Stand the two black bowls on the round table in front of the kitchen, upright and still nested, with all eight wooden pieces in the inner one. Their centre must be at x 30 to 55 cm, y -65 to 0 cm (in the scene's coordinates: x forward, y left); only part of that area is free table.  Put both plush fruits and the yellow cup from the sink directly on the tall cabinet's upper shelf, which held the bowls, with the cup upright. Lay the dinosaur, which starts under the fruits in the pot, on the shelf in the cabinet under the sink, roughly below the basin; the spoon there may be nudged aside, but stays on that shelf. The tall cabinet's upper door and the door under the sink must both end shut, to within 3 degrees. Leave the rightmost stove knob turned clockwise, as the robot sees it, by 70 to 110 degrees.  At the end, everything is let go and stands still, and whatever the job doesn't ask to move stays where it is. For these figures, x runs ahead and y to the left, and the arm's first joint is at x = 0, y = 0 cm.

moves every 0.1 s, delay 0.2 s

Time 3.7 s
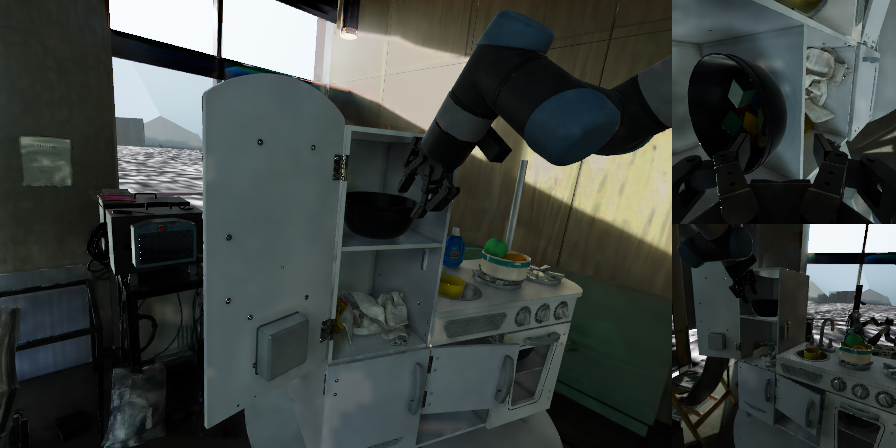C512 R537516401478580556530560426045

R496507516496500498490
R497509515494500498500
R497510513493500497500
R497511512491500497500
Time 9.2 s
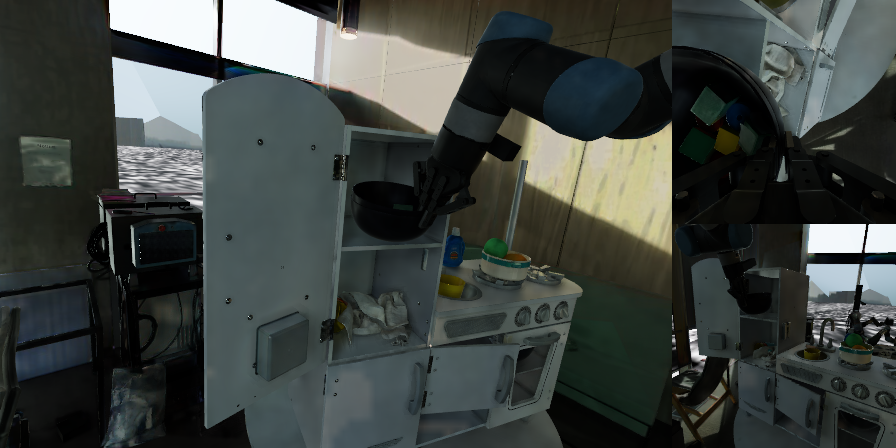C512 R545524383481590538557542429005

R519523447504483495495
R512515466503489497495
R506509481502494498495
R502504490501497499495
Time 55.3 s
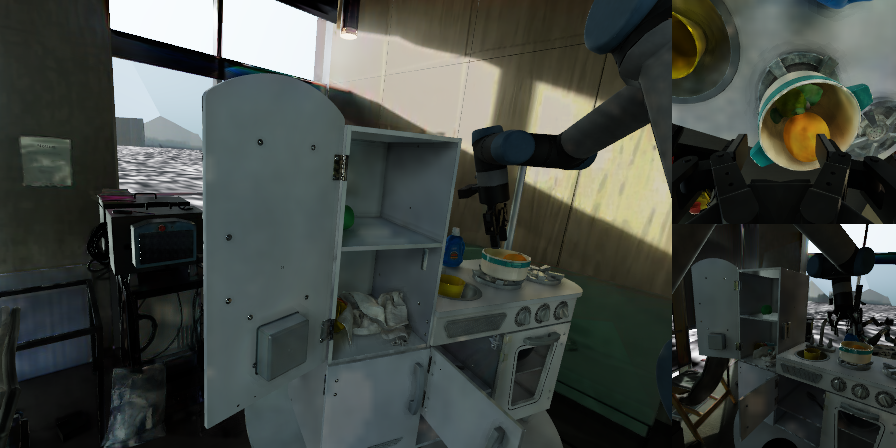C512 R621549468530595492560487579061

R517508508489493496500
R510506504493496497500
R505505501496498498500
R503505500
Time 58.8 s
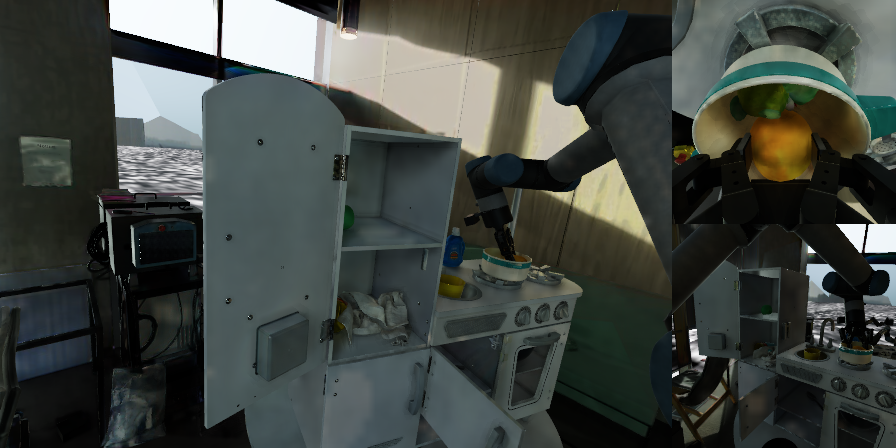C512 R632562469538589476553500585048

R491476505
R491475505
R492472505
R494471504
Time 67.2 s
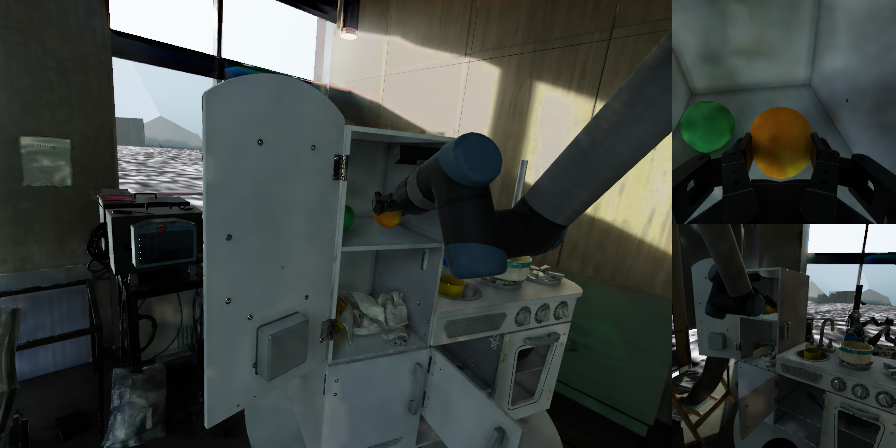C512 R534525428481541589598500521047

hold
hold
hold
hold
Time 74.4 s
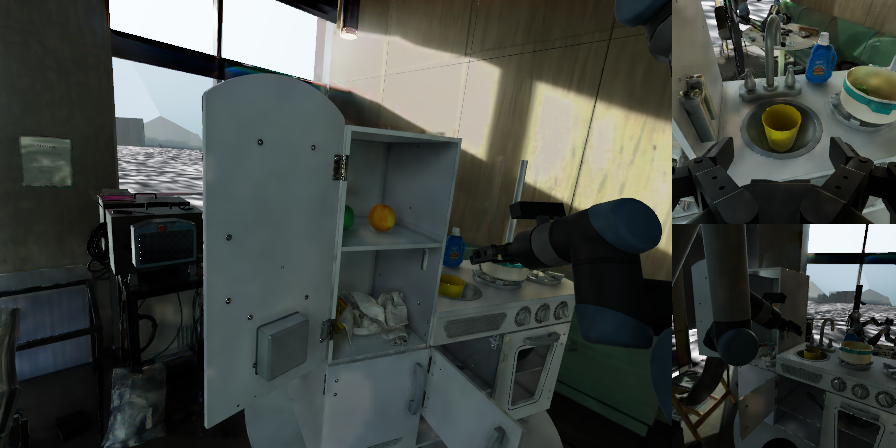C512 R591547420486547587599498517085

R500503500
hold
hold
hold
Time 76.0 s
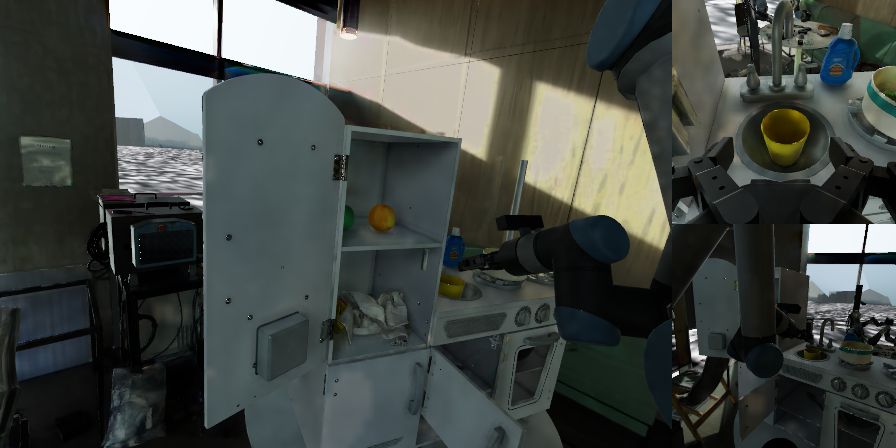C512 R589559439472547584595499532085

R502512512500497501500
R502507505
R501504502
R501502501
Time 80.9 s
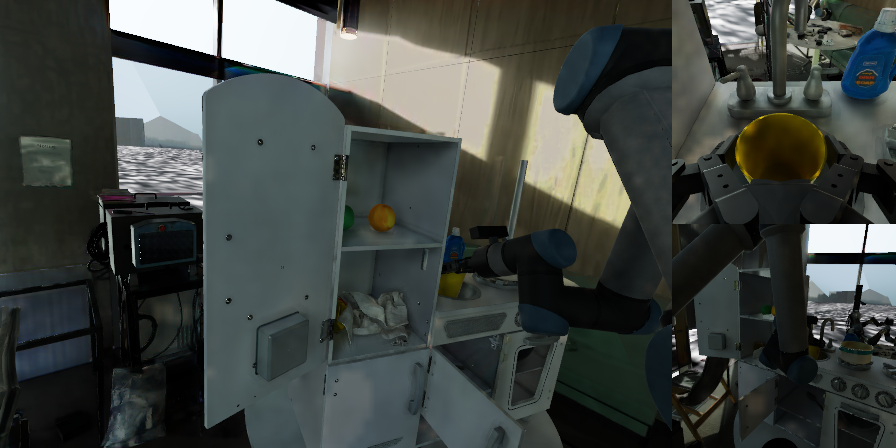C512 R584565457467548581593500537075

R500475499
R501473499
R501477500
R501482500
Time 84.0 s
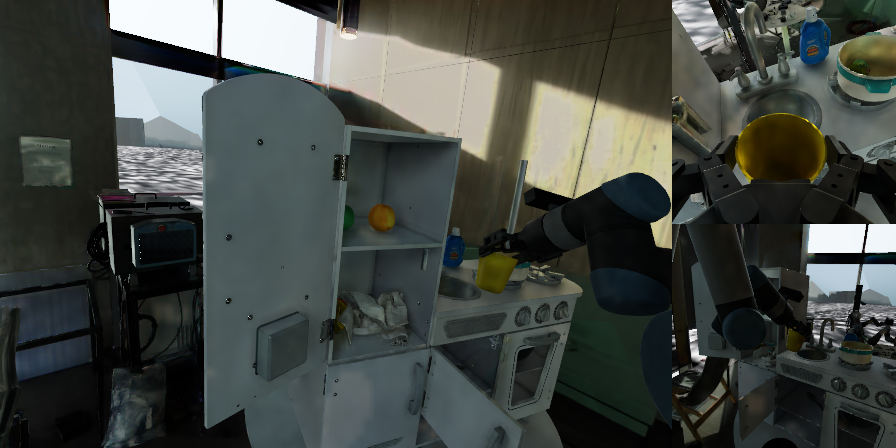C512 R595546424480558579598519511075

R401410443519486506490
R415422449517488505490
R415420438518487507490
R432434444515488507490
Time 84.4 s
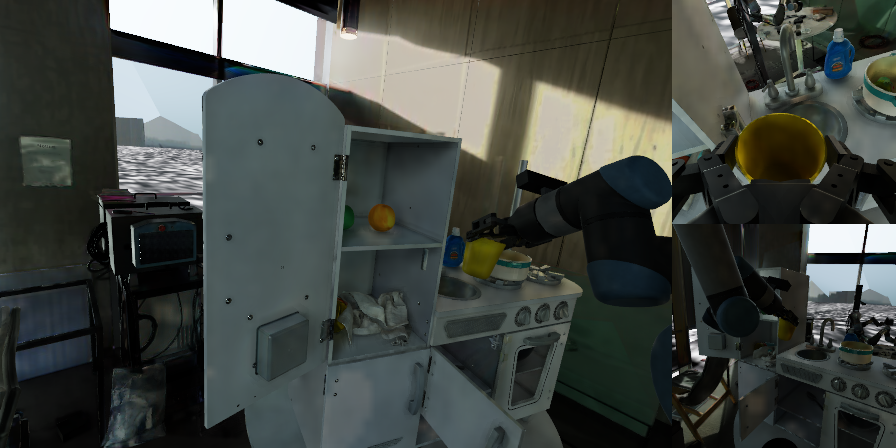C512 R578530416472549583596520521075

R452452457510491505490
R469469471507494504490
R483483484504497502490
R492492492
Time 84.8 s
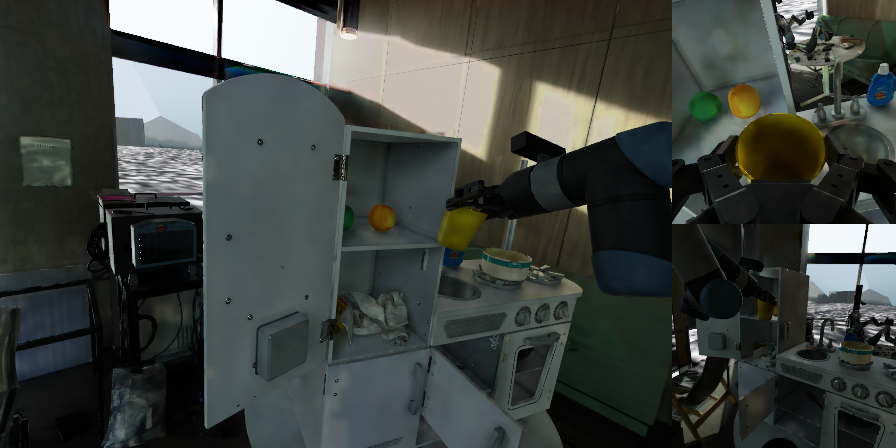C512 R564516404462538585592522532075

R496496496
R498498498
hold
hold
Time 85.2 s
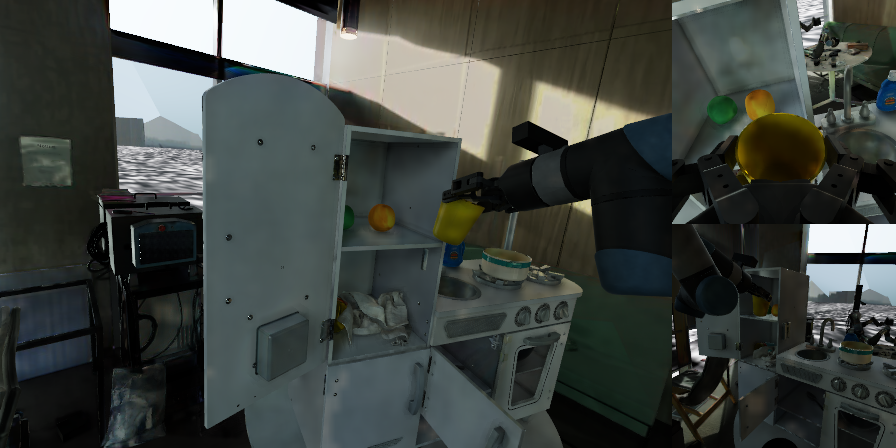C512 R562514402461536585592522533075

hold
R495500507499499499490
R478501521499497495490
R453502539498494489490
R424504553498491484490
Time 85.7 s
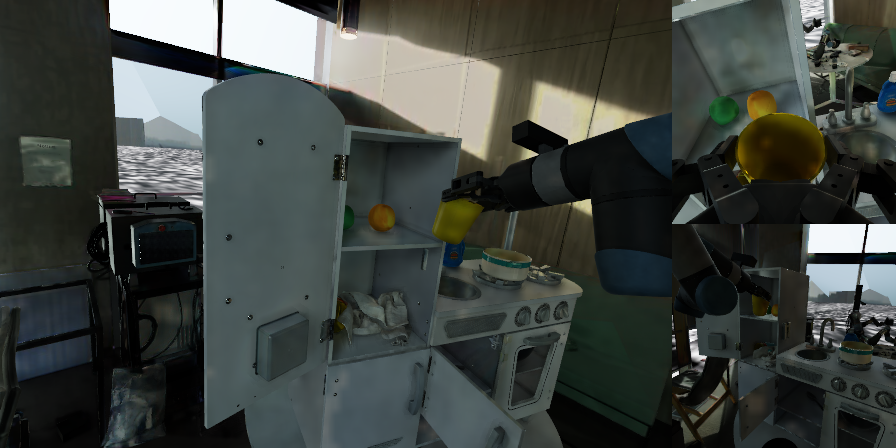C512 R561514402461536585592522533075

R399507557498489480490
R388509551499488479490
R399510538500490482490
R426508524500493487490
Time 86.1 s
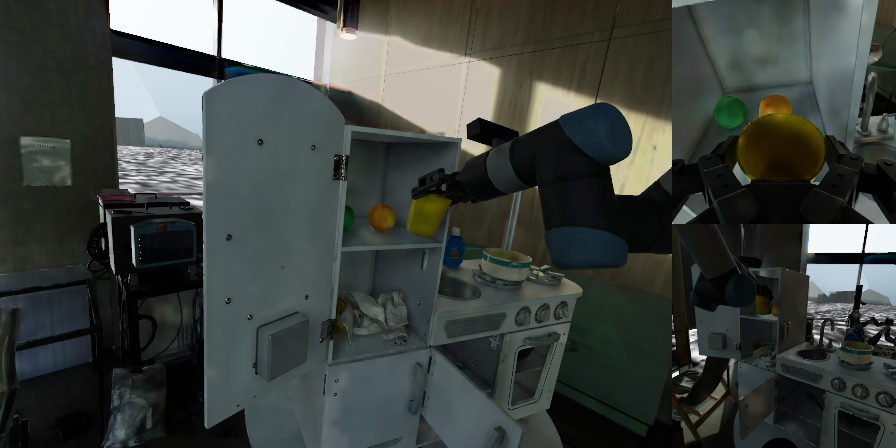C512 R543514414460542581591510540074

R453506513500496492490
R475504507500498495490
R488503504
R495502503
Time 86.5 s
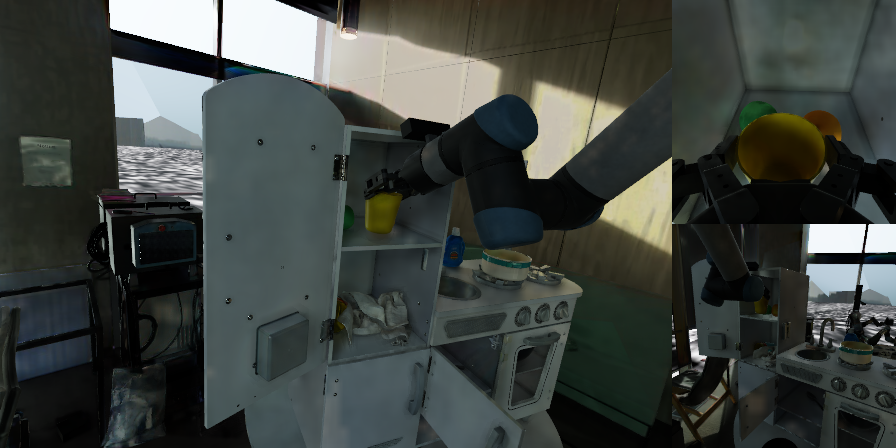C512 R526516419460546579589501545075

R497502502
R499502502
hold
hold
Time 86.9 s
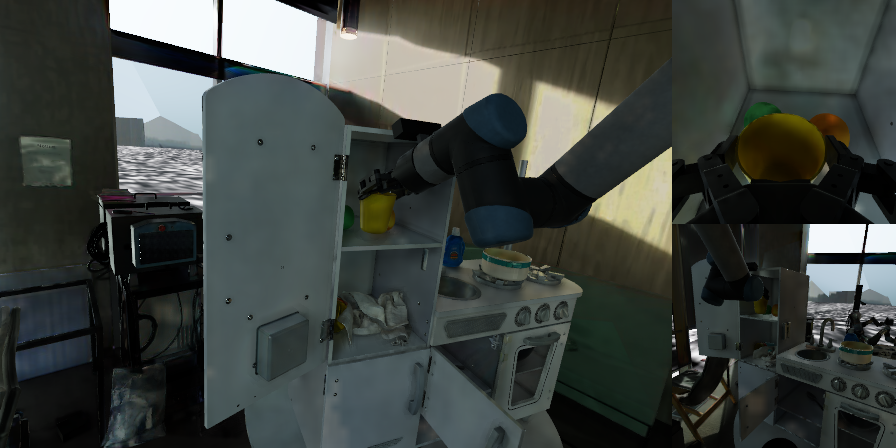C512 R524516420460547579589500545074

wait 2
R500505502
R498510505
R498510505
R498509504
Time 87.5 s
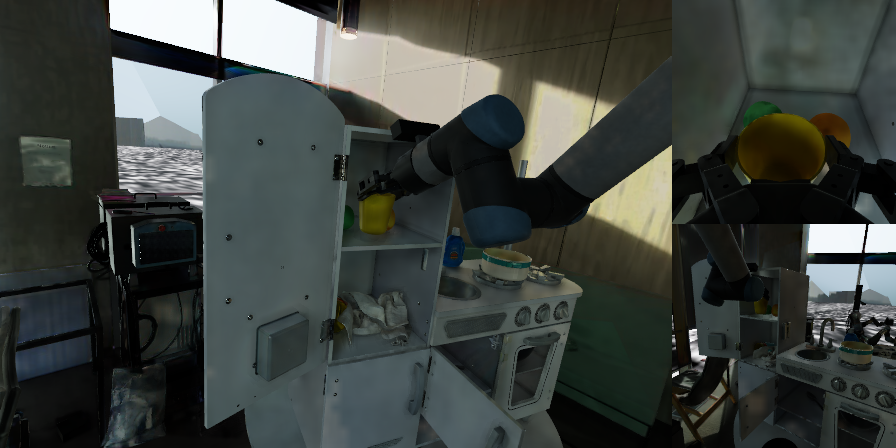C512 R524517420460547579589499545075

R499507503
R500505502
R500502501
R500501500500500501514
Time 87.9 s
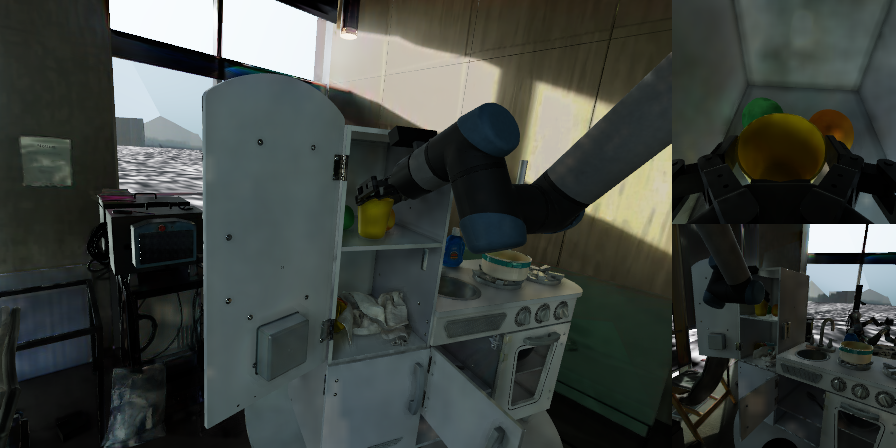C512 R524520421460547579589499545075

R500501500500500501510
R502499496500500500510
R504497493500500500510
R506495490
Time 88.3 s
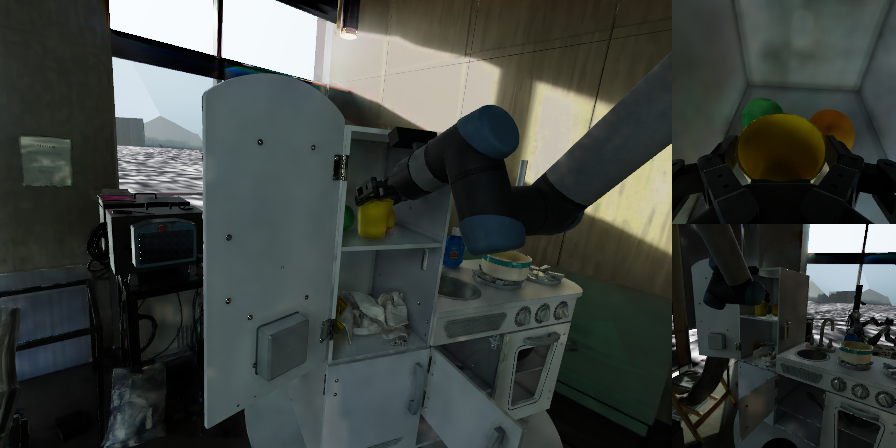C512 R524520421460547579589500545081

R506493488
R507489486
R508487485
R508485485
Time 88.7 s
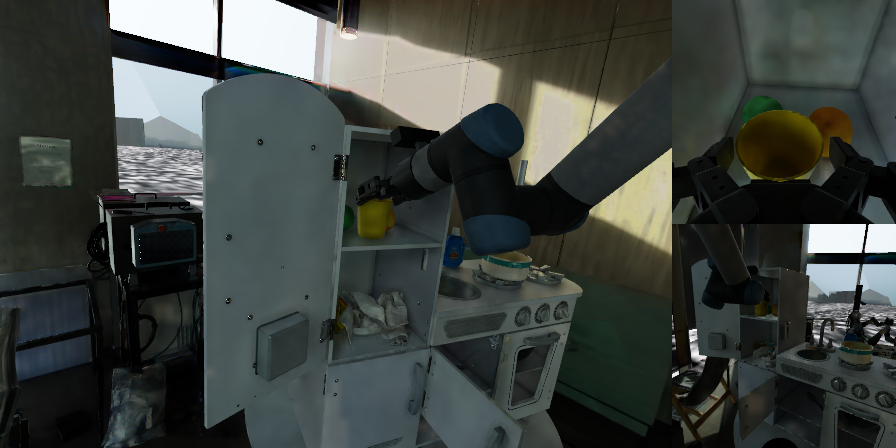C512 R525519419460547579589500545085

R508483484
R508481485
R507481486
R506485489
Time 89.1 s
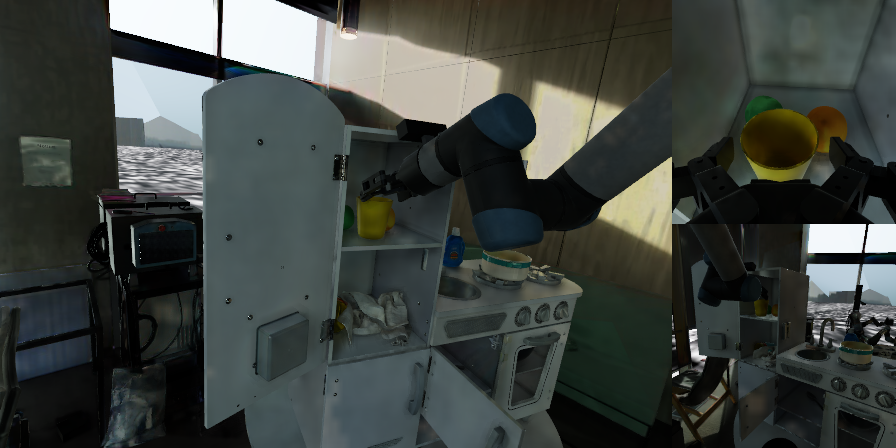C512 R526516416460547579589500545085

R504489492
R503493495
R502496497
R501497498
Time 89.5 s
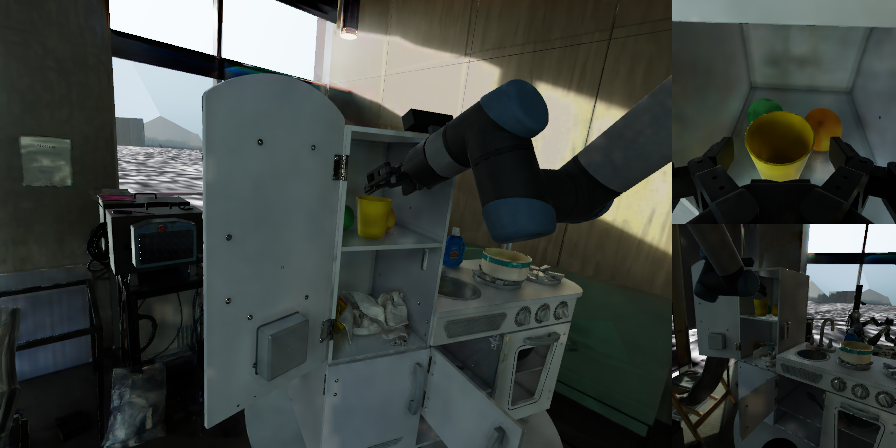C512 R528513414460547579589500545085

R501498498
hold
hold
hold
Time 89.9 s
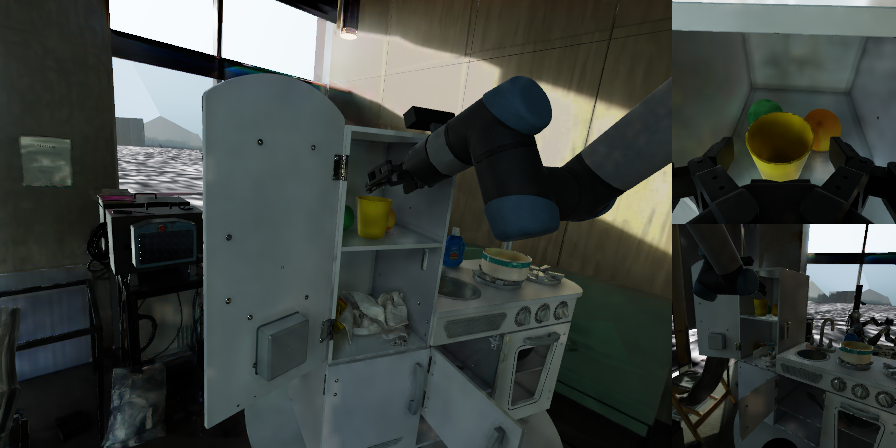C512 R528512413460547579589500545085

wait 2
R498496498
R493483490499499499500
R487464476499499497500
R481442460499498496500
R480422443500497494500
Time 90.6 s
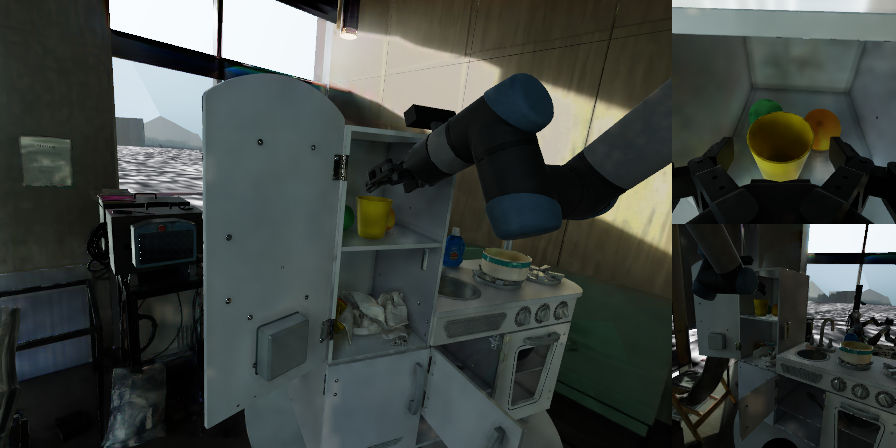C512 R527510412460547579589499546085

R483408427500497493500
R490401417501497493500
R496422433501497495500
R503426433501497495500
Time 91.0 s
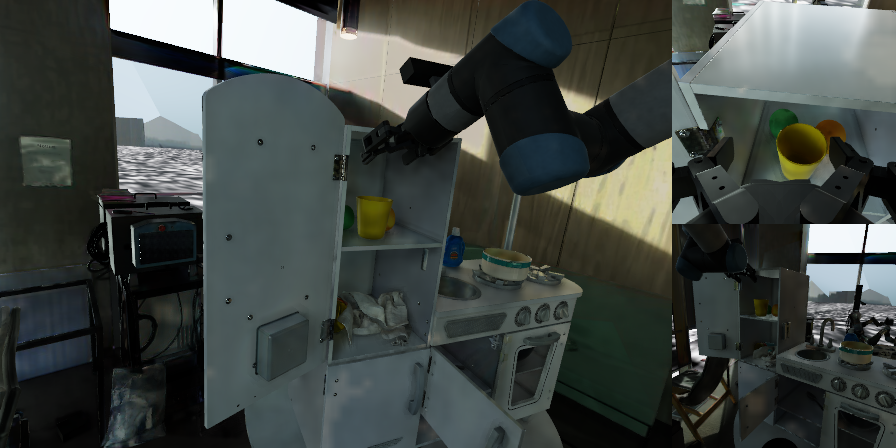C512 R523492398461550577588495548085

R508436439501498496500
R508448449501498497500
R507463463
R505476477
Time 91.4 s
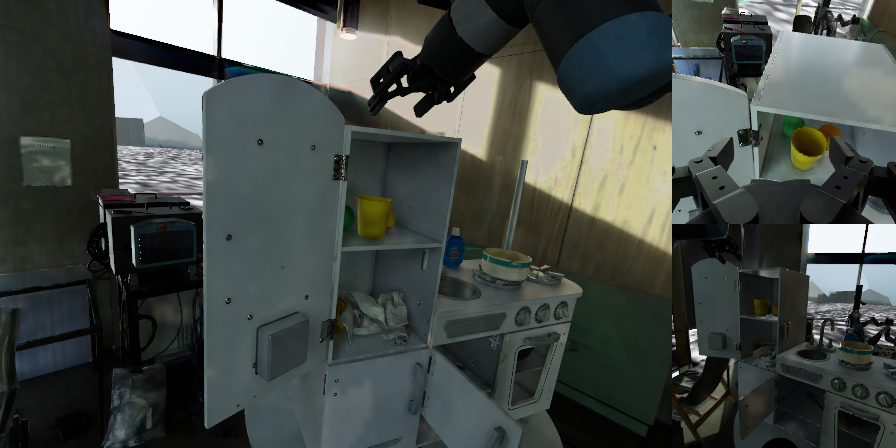C512 R524475382462551577586490549085

R502486488
R501492494
R500495498
R499497499
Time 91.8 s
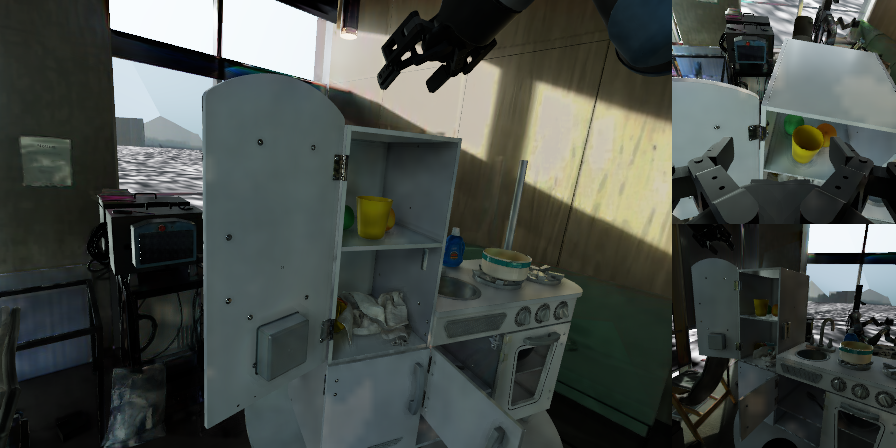C512 R525470377462551577586489550085

R499497500
R499498500
hold
hold
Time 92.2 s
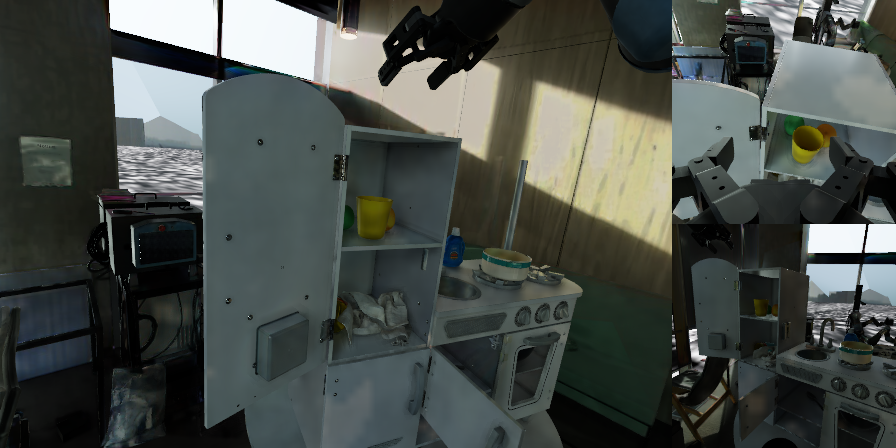C512 R525470376461551577586489550085

hold
R498501501
R493500504497500499500
R486498509495500498500
R477496515491500497500
R467495520487499496500
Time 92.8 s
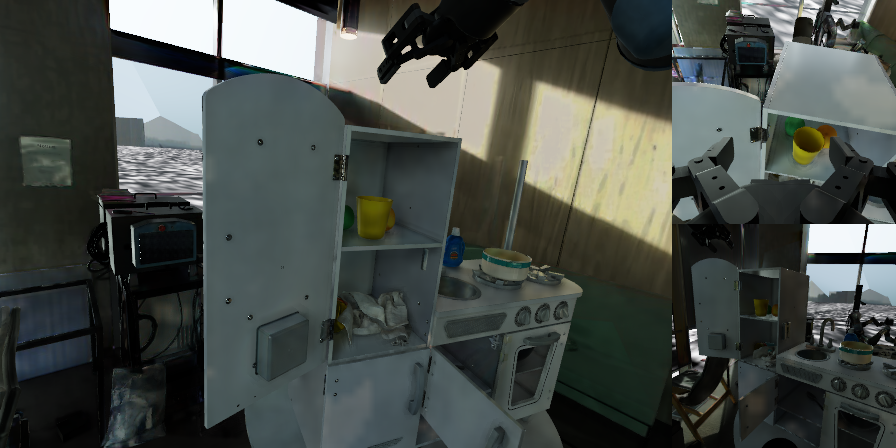C512 R524469377462552577586490550085

R459494524484499495500
R452494527480499495500
R447494528477500494500
R444495528475501493500
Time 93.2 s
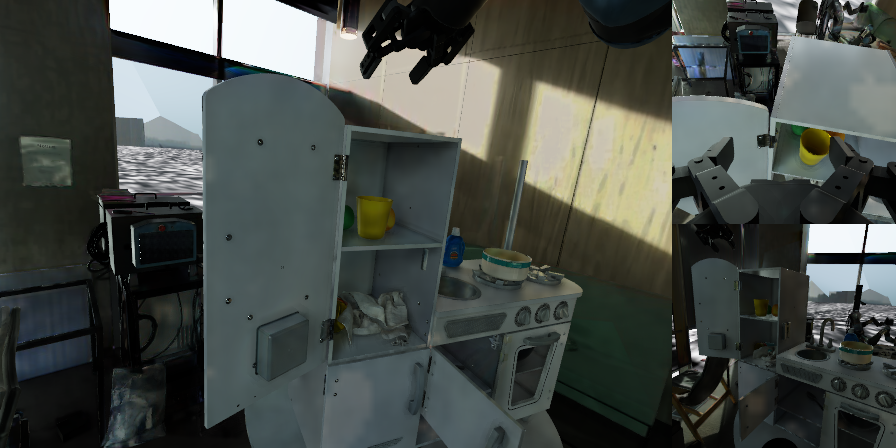C512 R516467382463561570585492551085

R443497526473502492500
R444499523472502491500
R447501520471503491500
R451503516470504491500
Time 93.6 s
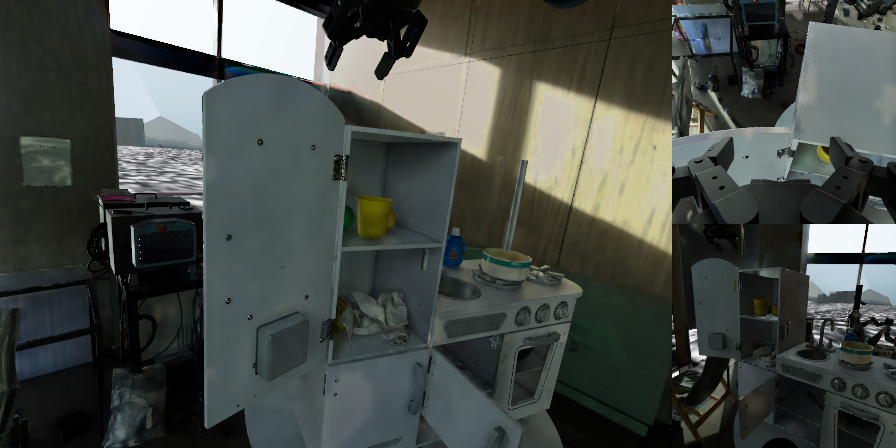C512 R503465388468576557586498552085

R455505511470505490500
R460506506471506490500
R465507502472506490500
R471508498474507490500
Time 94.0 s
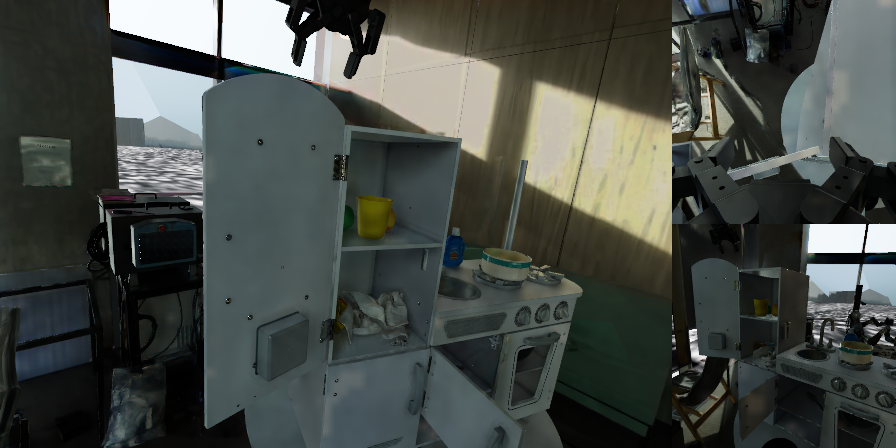C512 R491465392476590537587503549085

R476509495476507490500
R481509493478506491500
R485509493481506492500
R489508493485504494500
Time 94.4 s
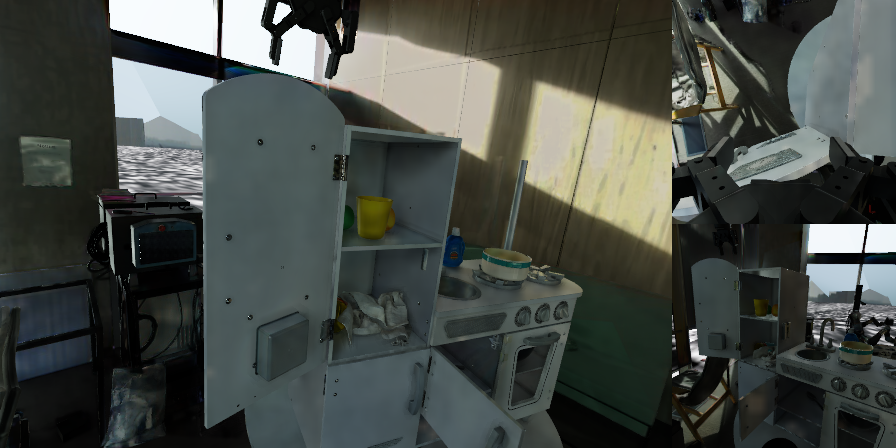C512 R484466392485597519590506543085

R492507495489503495500
R495505496493502497500
R497504498496501498500
R498504499
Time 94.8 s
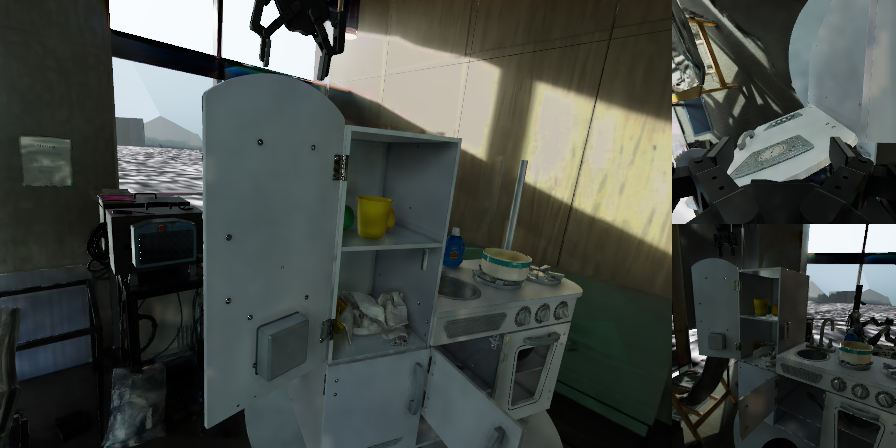C512 R482467390490599508592506539085

R498504500
R498504500
R499503500
R499502500
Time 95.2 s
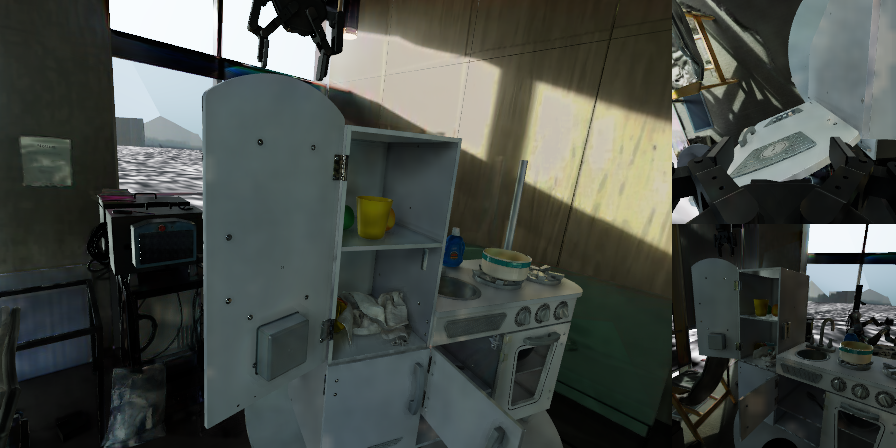C512 R482468390491599506592506538085

hold
hold
hold
hold
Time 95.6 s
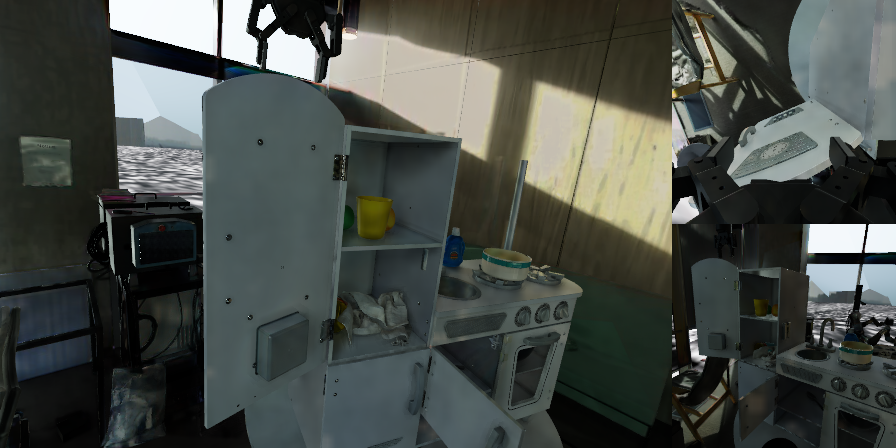C512 R481468390491599506592506538085

hold
R501506500498500498460
R502512500497500495460
R503517500495500493460
R503516500496500493490
R506515497496500494460
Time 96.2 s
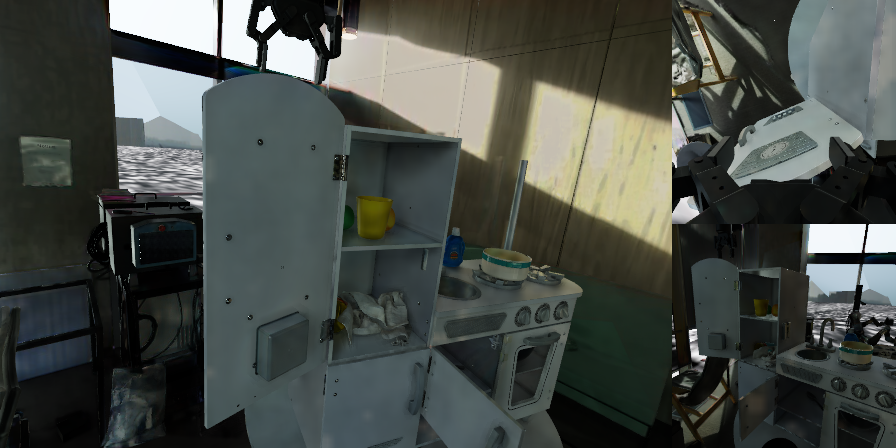C512 R482470390493600504592504538070

R510513493497500495460
R513512489498500496460
R511509490498500497460
R512506487499500498469
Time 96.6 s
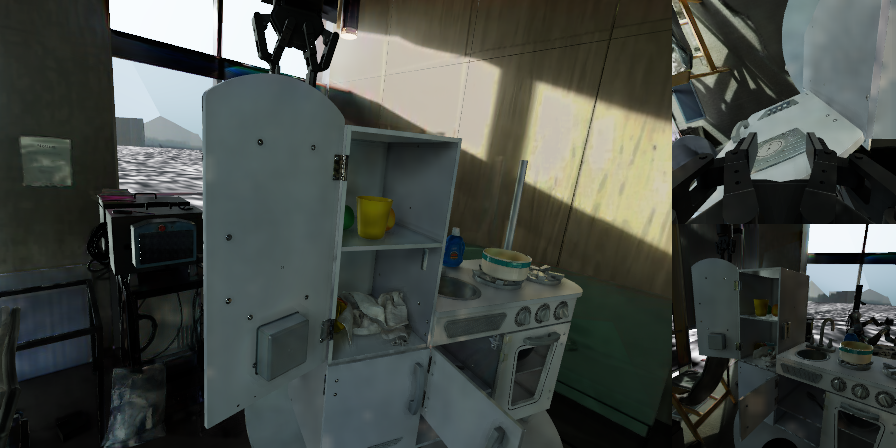C512 R483474389498600501592501538031

R513503485500500499482
R514501483500500499494
R512499485
R513498484
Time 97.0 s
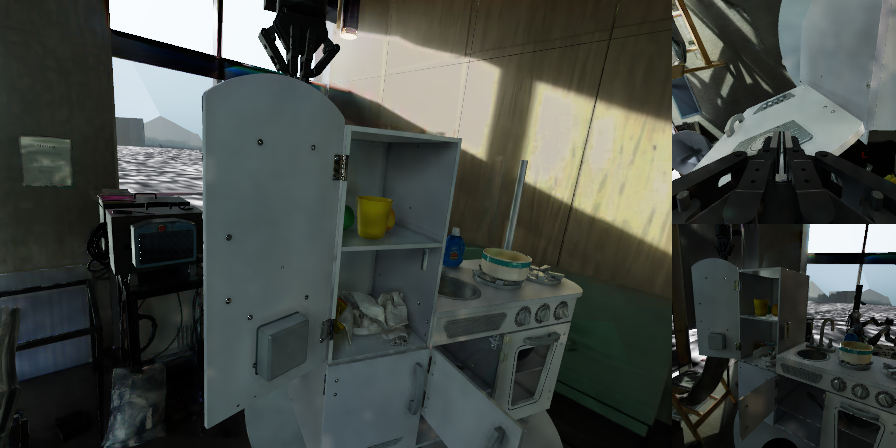C512 R486476386500600500592500538001

R514498483
R515498482
R513498485
R515498485
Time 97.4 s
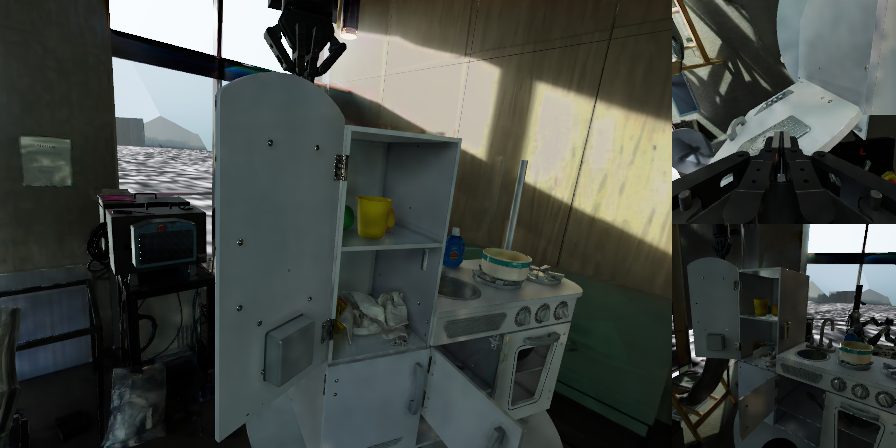C512 R488476382501600500592500538001

R517498486
R519498485
R516498488
R518498489
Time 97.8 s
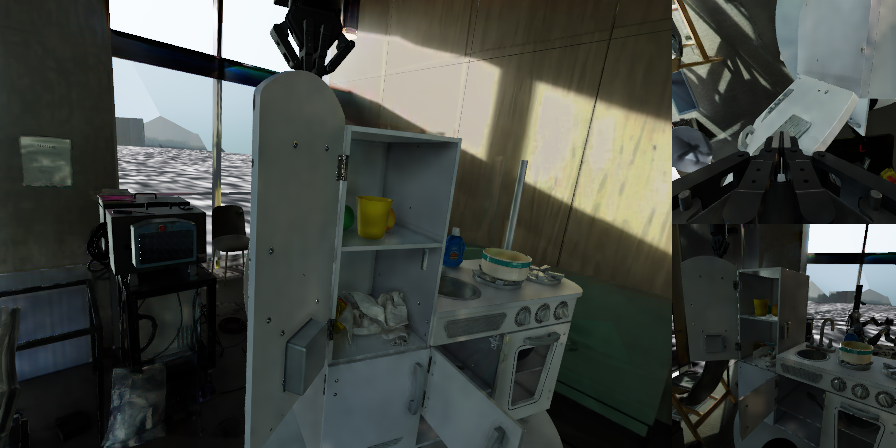C512 R492476379501600500592500538001

R520498490
R522498490
R519498492
R520498493
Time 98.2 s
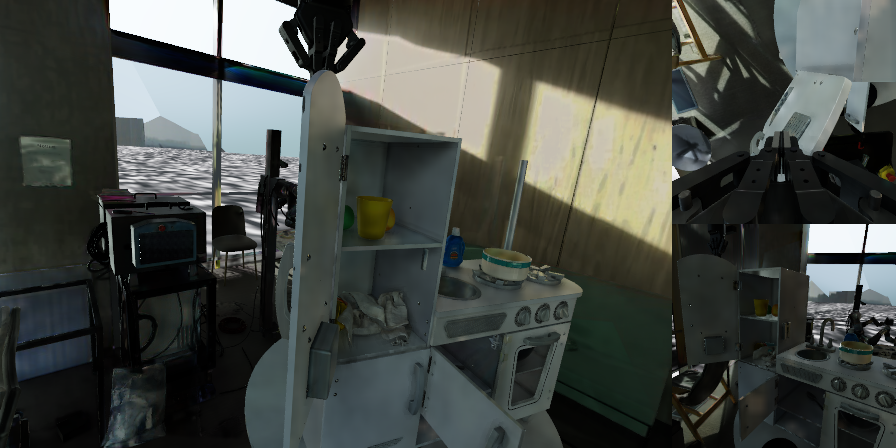C512 R495476376501600500592500538001

R522498495
R524498495
R521498497
R522498498
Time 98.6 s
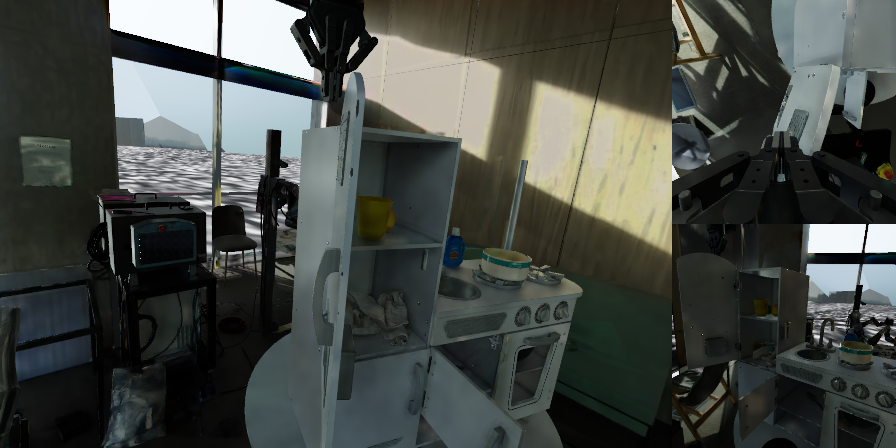C512 R500476374501600500592500538001

R522498499
R524499500
R521499500
R522499501
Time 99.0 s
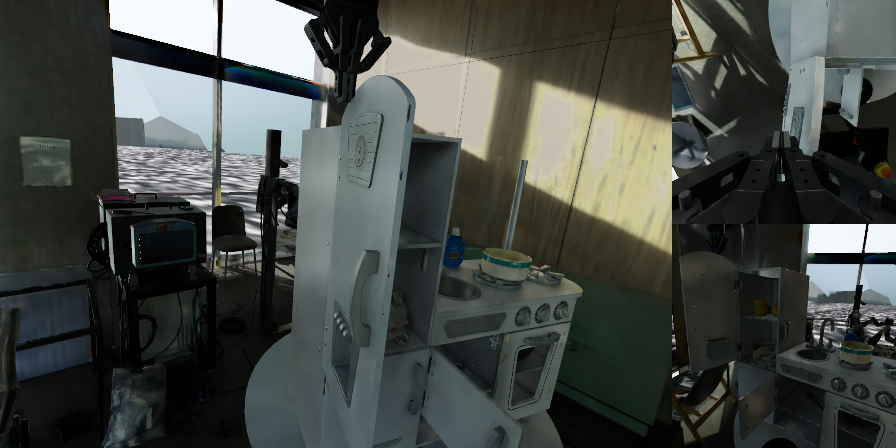C512 R505476374501600500592500538001

R523499502
R524499503
R521499503
R522499504
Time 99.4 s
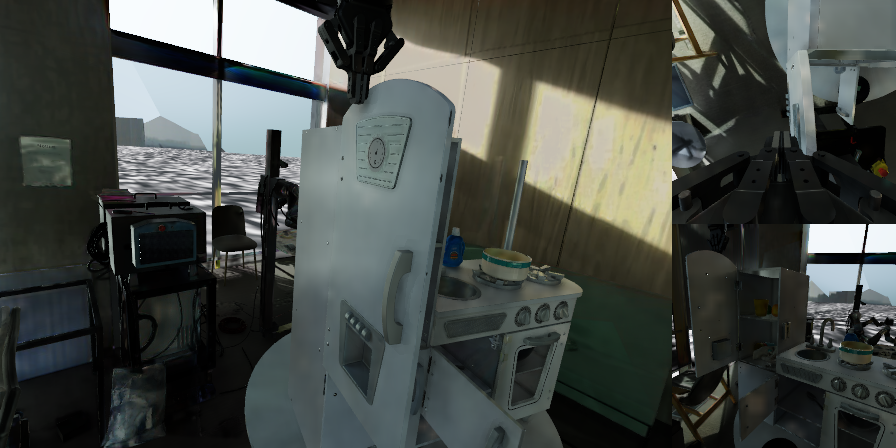C512 R509476374501600500592500538001

R522498506
R523498507
R520498507
R520499508
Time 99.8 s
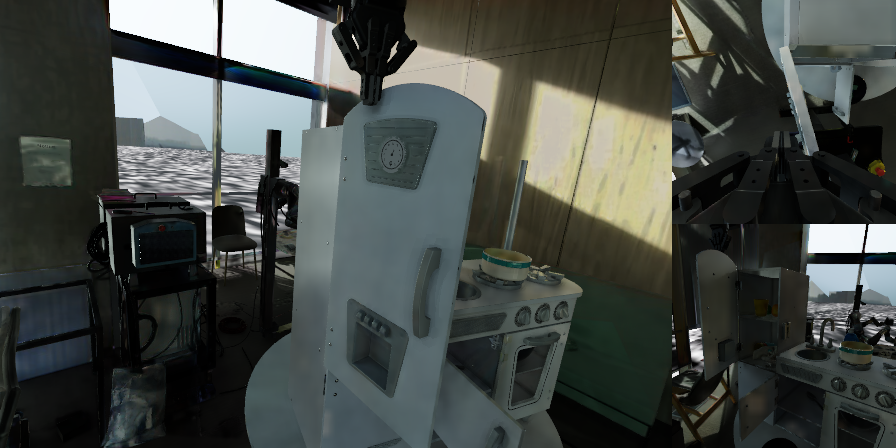C512 R514476375501600500592500538001

R520499510
R521499512
R518499510
R518499512
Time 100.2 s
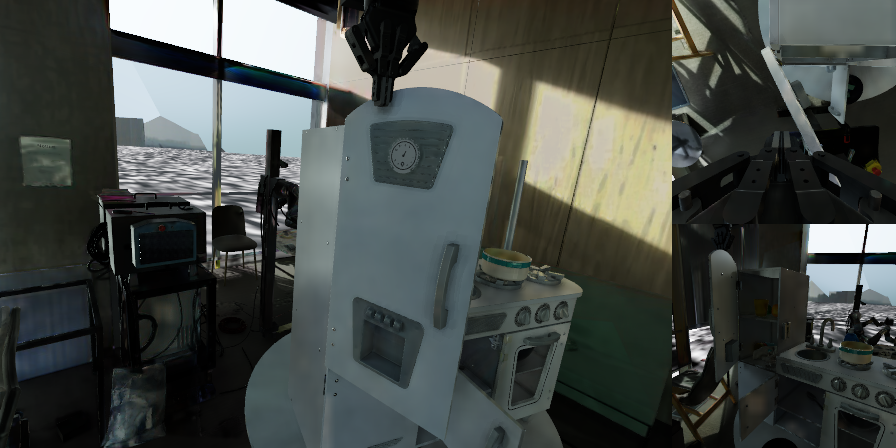C512 R518476377500600500592500538001

R518499513
R518499516
R516499514
R515499515
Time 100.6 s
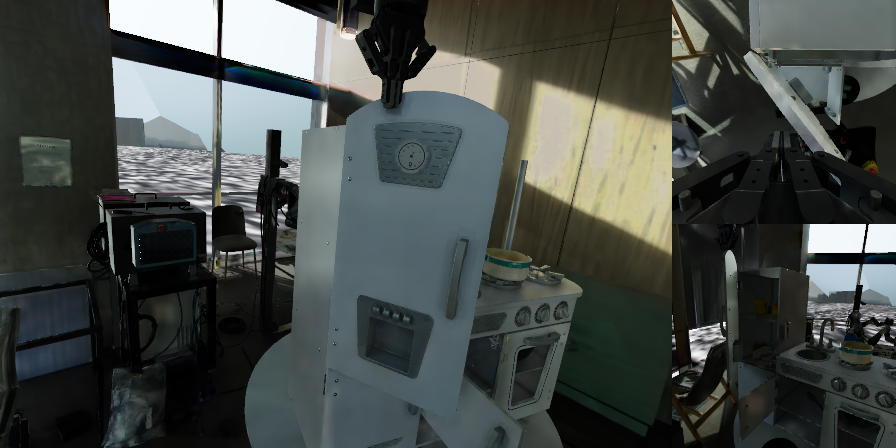C512 R522476380500600500592500538001

R515499516
R515499518
R513499516
R511499518
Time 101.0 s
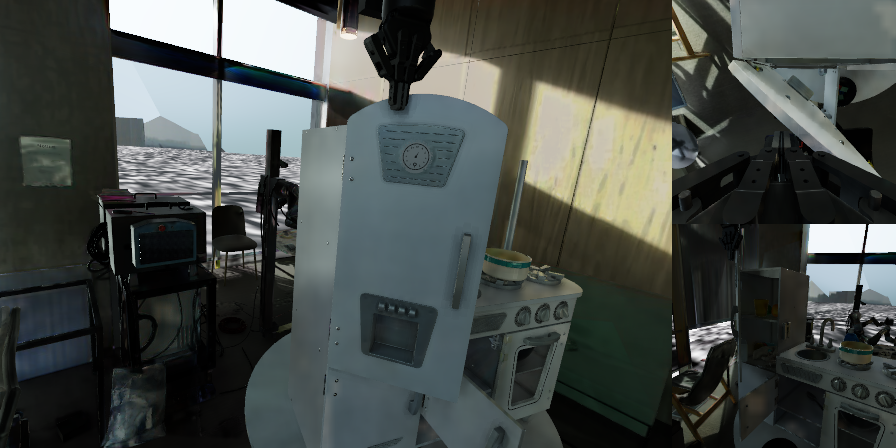C512 R525476384500600500592500538001

R510499520
R510499522
R508499519
R507499520
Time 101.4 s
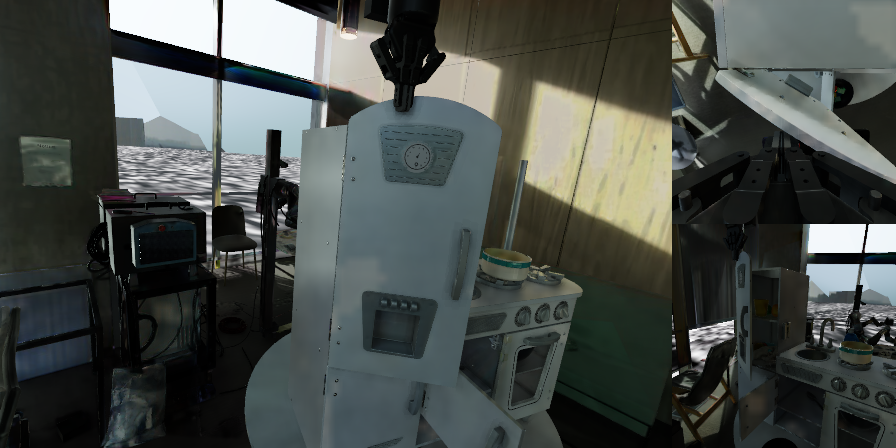C512 R527475388500600500592500538001

R506500521
R505500523
R504500520
R503500519
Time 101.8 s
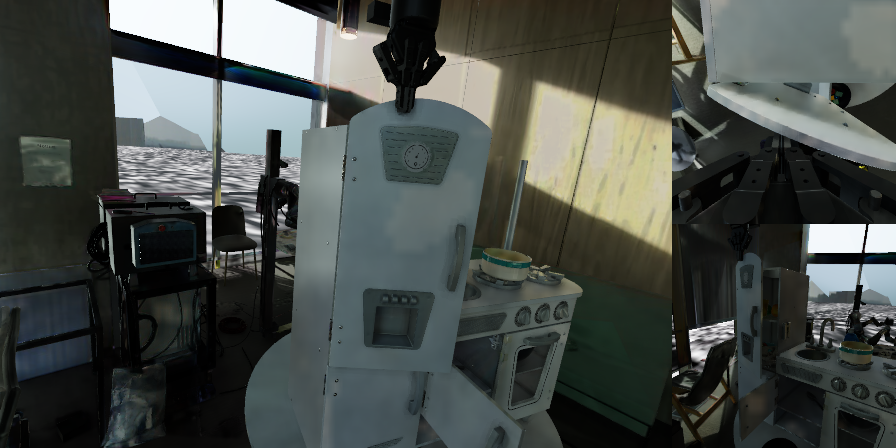C512 R529475392500600500592500538001

R502500519
R502500519
R501500519
R501500515
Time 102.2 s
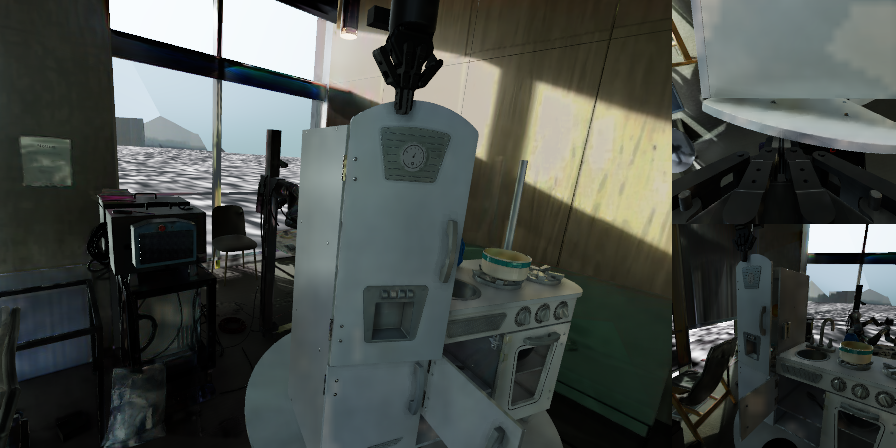C512 R529475397500600500592500538001

R502499510
R503494503500501500540
R504489498500500500540
R505488495500500500540
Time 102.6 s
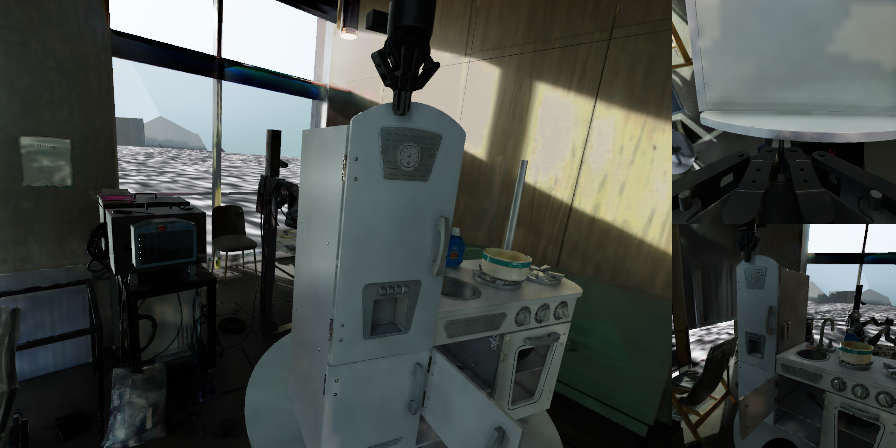C512 R529475400500600500592500538001

R505483494500500500540
R504480494500500500528
R504479495501500500515
R503477496
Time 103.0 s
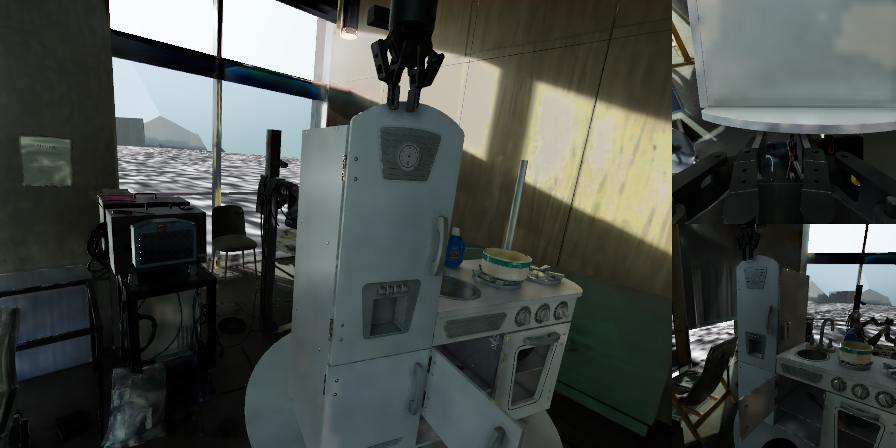C512 R529473399500600500592500538041

R503476496
R503477497
R502483497
R502488498
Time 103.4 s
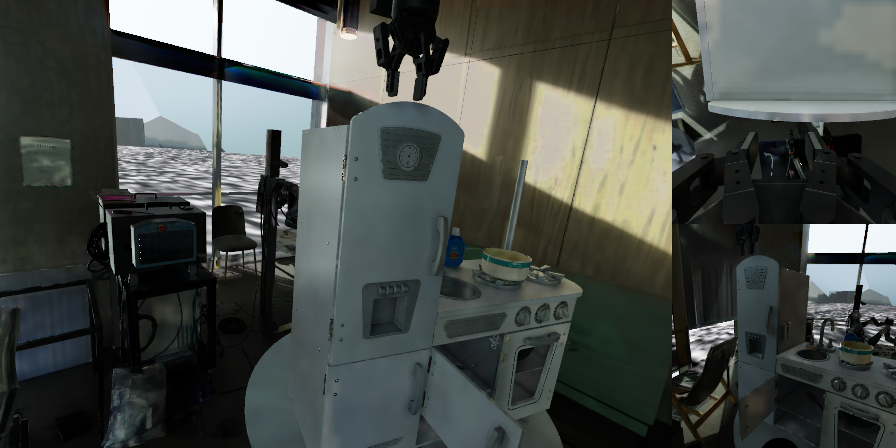C512 R530468398500600500592500538043

R501494499
R501497500
R501498500
hold
